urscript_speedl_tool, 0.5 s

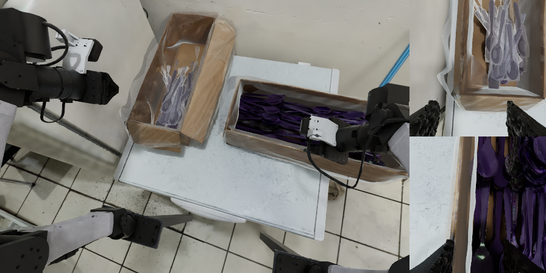R 220 585 177, -48 86 20, 27 -8 96, 40. L -296 412 285, 13 87 47, 97 -1 -24, 55. Camera 745, -11 94 34, 99 12 0

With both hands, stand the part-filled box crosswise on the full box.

speedl(in_tool([0.117, 0.025, 0.002, -0.27, 0.00, 0.32]), a=5) # right
rq_move(77) # right
speedl(in_tool([0.023, -0.009, 0.072, 0.01, 0.05, 0.00]), a=5) # left
rq_move(109) # left
